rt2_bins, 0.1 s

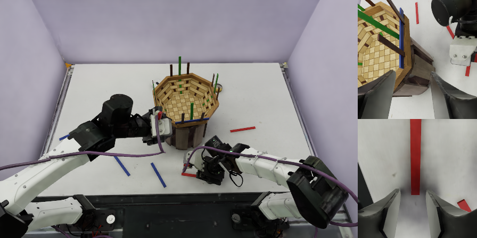R 154 -138 17, 6 41 -91, 99 -15 0, 32. L 219 9 283, 25 -90 -36, -91 -9 -41, 44. Camera -169 -10 927, 55 -1 -84, -1 -100 1

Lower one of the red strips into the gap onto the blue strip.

0 128 128 129 128 128 128 161 128 128 128 128 128 128 124
